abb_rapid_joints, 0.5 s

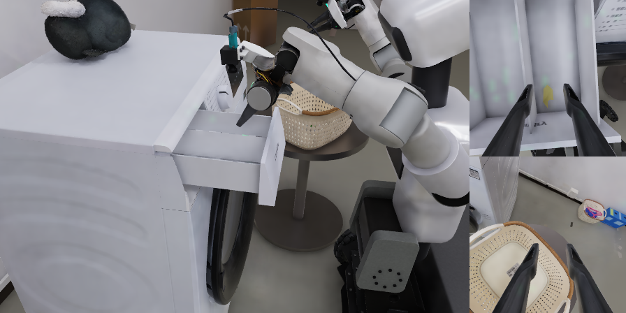R joints -124 -104 73 13 81 36 80, 213 -469 847, 82 -19 -55, 4 -92 38, 27. L joints -139 27 -118 35 -128 19 77, 371 122 851, 50 -9 -86, -18 -98 0, 32. Camera 324 762 1190, 8 -83 -56, -100 -10 0
T_ROB_R: MoveAbsJ [-124.4,-103.7,72.6,13.2,81.1,35.8,80.3], vmax, fine, tool0;
T_ROB_R: g_MoveTo 27.4;
T_ROB_L: MoveAbsJ [-139.2,27.2,-118.3,34.9,-128.3,19.4,76.6], vmax, fine, tool0;
T_ROB_L: g_MoveTo 32.0;

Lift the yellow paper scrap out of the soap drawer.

T_ROB_R: g_MoveTo 28.0;
T_ROB_L: MoveAbsJ [-140.0,28.5,-118.8,33.8,-128.2,19.6,77.0], vmax, fine, tool0;
T_ROB_L: g_MoveTo 31.9;
